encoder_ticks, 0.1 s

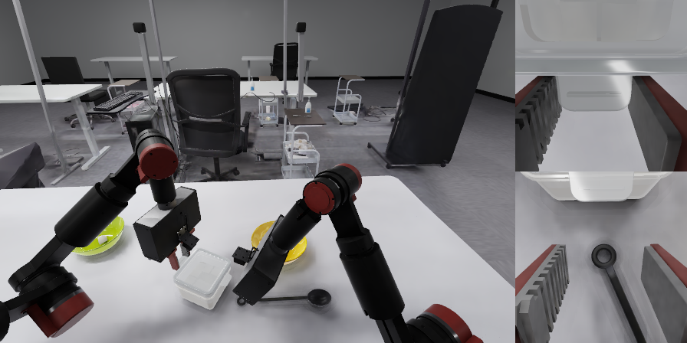R joints 156 -112 -109 -75 28 118 -19, 431 30 75, 17 40 -90, 92 -40 0, 36. L joints -147 -97 134 -86 -44 127 51, 495 185 73, -1 -2 -100, -92 39 1, 32. Torso joints 397. Base. Camera 100 2 541, 86 0 -50, 0 -100 0
3821,776,804,1193,2364,3387,1833,36,377,943,3570,1071,1552,3494,2624,32,397,0,0,2048

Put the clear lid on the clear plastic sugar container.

3821,776,804,1193,2364,3387,1833,36,380,945,3570,1067,1553,3493,2623,0,397,0,0,2048
